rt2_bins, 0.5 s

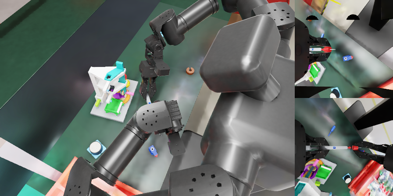R 340 -125 75, -11 37 -92, 70 69 19, 16. L 227 -9 80, 25 -25 -93, 72 70 1, 25. Camera 101 321 886, 25 -46 -85, -88 -47 0

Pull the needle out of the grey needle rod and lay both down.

0 129 128 106 103 140 127 255 132 130 105 128 128 128 255
